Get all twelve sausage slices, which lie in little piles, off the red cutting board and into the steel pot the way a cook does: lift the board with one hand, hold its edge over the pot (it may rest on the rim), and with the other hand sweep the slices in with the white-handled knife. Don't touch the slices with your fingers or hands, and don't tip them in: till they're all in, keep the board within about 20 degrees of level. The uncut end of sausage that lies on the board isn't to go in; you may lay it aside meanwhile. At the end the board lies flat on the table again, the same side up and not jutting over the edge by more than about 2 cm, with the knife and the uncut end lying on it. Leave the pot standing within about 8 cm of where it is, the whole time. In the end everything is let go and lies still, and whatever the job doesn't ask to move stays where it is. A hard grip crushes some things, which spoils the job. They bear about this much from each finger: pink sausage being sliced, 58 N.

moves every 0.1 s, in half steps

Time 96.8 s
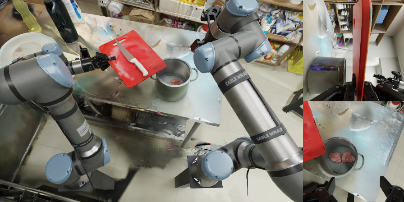C562 R560658398493595530597500523087 L454698421596498527498400500009

L466500466501486501491
L465500464500486500491
L465500464500486500491
L470500470500488500491
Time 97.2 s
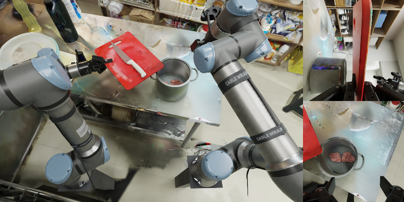C562 R560658398493595530597500523087 L449698417595498532498400500009

L470500470500488500491
L470502470500486500491
L468502470500486500491
L466502469500484500491
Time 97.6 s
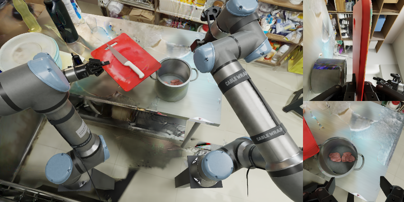C562 R560658398493595530597500523087 L446698414593498537498400500009

L465502467500484500491
L466502466500484500491
L465502464500484500491
L470502470500486500491
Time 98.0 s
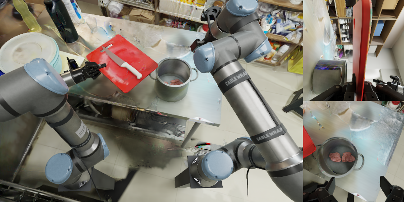C562 R560658398493595530597500523087 L442698410590498543498400499009

L470504470500486500491
L470508470500486500491
L469510469501486501491
L468512467501484501491
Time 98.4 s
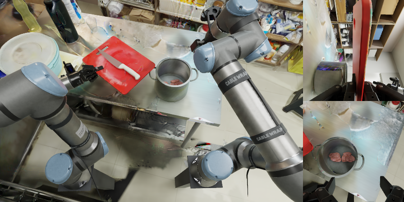C562 R560658398493595530597500523087 L438699406587498549498400499009

L468514467500484500491
L468514467500484500491
L469512469500486500491
L472518472500486500491
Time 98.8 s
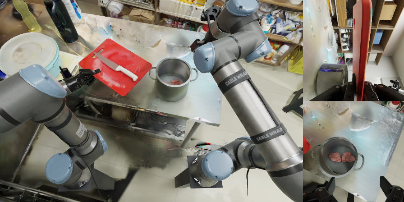C562 R560658398493595530597500523087 L434700403584498554498400499009

L475524474500486500491
L476530476500486500491
L476534476500486500491
L478536477500486500491
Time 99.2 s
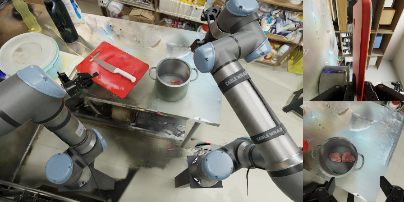C562 R560658398493595530597500523087 L431704400581498559498400499009

L478538477500486500491
L479536479500486500491
L480536480500486500491
L482538482500488500491
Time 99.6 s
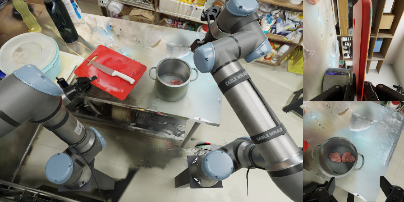C562 R560658398493595530597500523087 L428708397577498564498400499009

L482540482500488500491
L482542484500488500491
L483544483500488500491
L483544483500488500491
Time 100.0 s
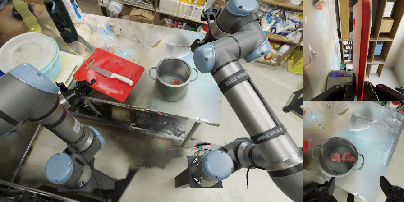C562 R560658398493595530597500523087 L426713395574498567499400499009

L483544483500488500491
L486538486500490500491
L486538486500490500491
L487540487500490500491
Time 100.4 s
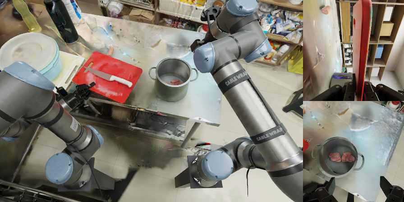C562 R560658398493595530597500523087 L424718394571498571499400498009

L486542486500490500491
L486544486500490500491
L486546486499490499491
L486546486499490499491
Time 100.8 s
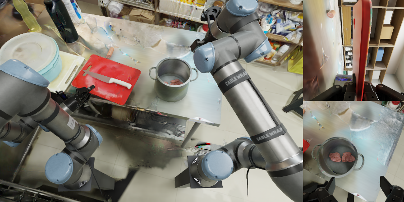C562 R560658398493595530597500523087 L422723392568498574499400498009

L487544484499490499491
L489544486500490500491
L490546487500490500491
L492546489500492500491
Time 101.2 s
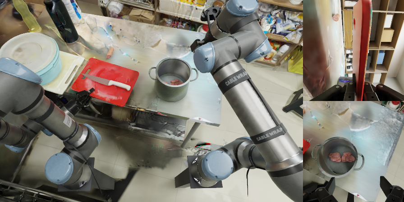C562 R560658398493595530597500523087 L421728390564498576499400498009

L492548491500492500491
L492548491500492500491
L492548491500492500491
L493538493500494500491
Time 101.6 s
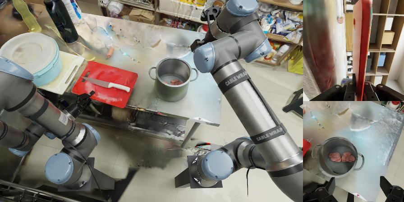C562 R560658398493595530597500523087 L419734389562498579499400498009

L494540491500494500491
L494540491500494500491
L494542491499494499491
L496544493499494499491
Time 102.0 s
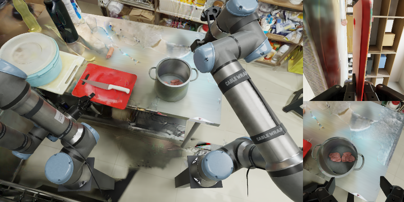C562 R560658398493595530597500523087 L418739389560498580499400498009

L496542493499494499491
L496540493
L496532496
L496530496500496500491
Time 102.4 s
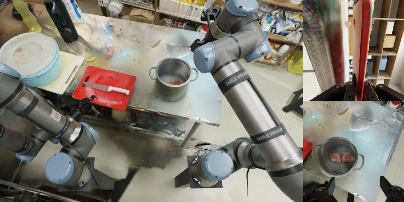C562 R560658398493595530597500523087 L418743388558498581499400499009

L499526496
L499526496
L499524496500496500491
L499524496
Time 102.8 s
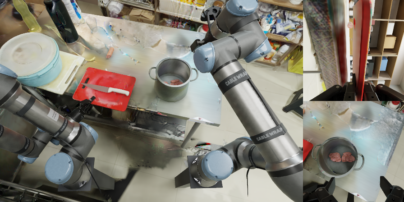C562 R560658398493595530597500523087 L417746388557498582499400499009

L500522497
L500520497
L500516497
L500514497
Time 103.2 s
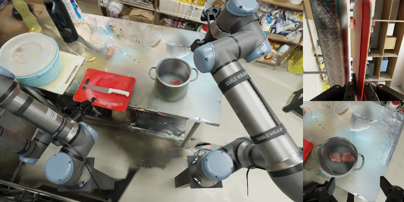C562 R560658398493595530597500523087 L417749387556498583500400498009

L500512497
L501512499499498499491
L501512499
L501510499
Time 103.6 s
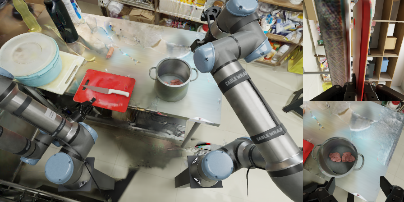C562 R560658398493595530597500523087 L417750387556499583499400499009

L501510499
L501510499
L501508499
L501508499
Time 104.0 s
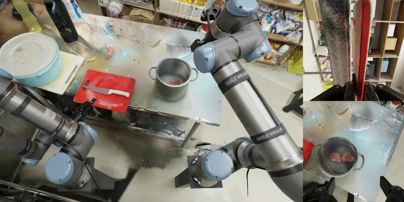C562 R560658398493595530597500523087 L417751387556499583499400499009

L500508500
L500508500
L500508500
L500508500
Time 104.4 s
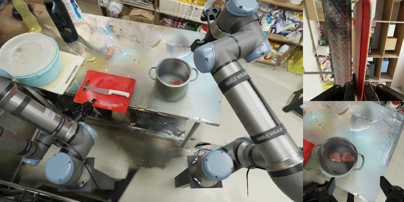C562 R560658398493595530597500523087 L417752387555499583499400499009

L500508500
L500508500
L500508500500500500514
L500506500500500500510
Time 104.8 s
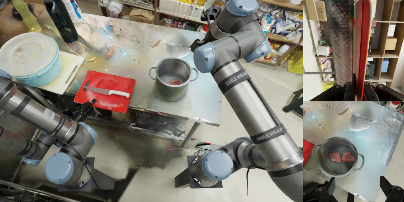C562 R560658398493595530597500523087 L417753387555499583499400499009

L500504500500500500519
L500502500500500500519
L500502500500500500519
L500502500500500500509
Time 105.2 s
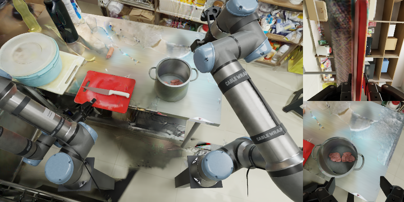C562 R560658398493595530597500523087 L417753387555499583499400499026

L500502500500500500506
hold
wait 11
L496498493
L490498487
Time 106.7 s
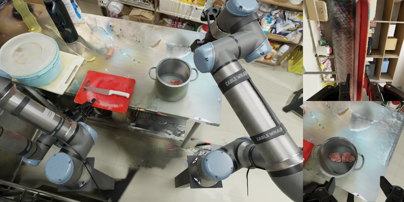C562 R560658398493595530597500523087 L417754387555499583499400499030

L485498476
L480498469
L478500463
L482500467
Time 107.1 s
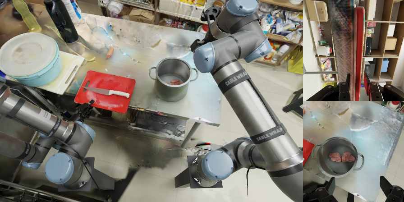C562 R560658398493595530597500523087 L414753384555499583499400499030

L480500466
L479500465
L478500463
L480500466
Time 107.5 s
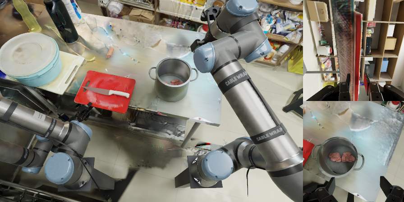C562 R560658398493595530597500523087 L412753380555499583499400499030

L480498466499500501500
L480496463497500503500
L480496463494500503500
L485490465483500511500
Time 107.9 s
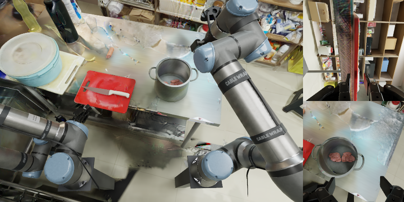C562 R560658398493595530597500523087 L409753375555500583500400500030

L486484466472500520500
L495482472463504528500
L502482476459506535500
L510490482463516542500
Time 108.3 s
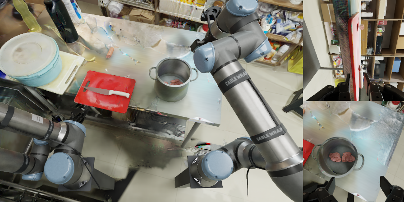C562 R560658398493595530597500523087 L408751372556517581511401513030

L517496486469522548500
L523502489474530551505
L523504492476536552505
L524506493477538554507
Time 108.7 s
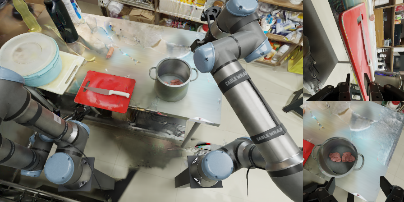C562 R560658398493595530597500523087 L410751370559538571532408522031

L523506494478540552507
L523506494480540554506
L521506496480540554500
L521506496480540554505
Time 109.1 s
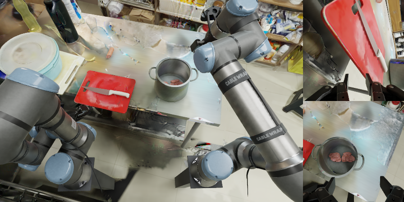C562 R560658398493595530597500523087 L414752369560557557555420523037

L520504494480540554500
L520504494480540554506
L520504494480540554505
L518504496480540554506
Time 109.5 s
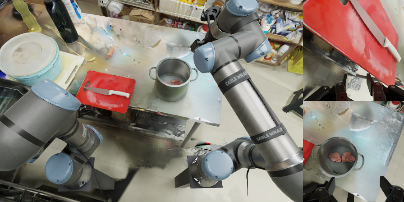C562 R560658398493595530597500523087 L416753368554574541574436518041

L518504496480540554500
L518504496480540554505
L520504497480540554500
L518502499480540554505
